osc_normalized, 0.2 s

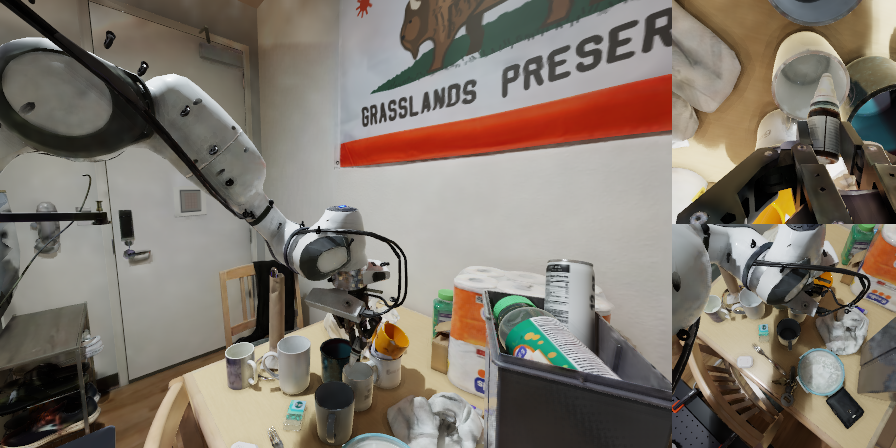R 687 -6 162, 20 5 -98, -26 97 0, 27. Camera 248 -463 534, 62 77 -12, 78 -63 0

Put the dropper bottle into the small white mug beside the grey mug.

[0.011, 0.000, -0.081, 0.000, 0.000, 0.000, 1.00]
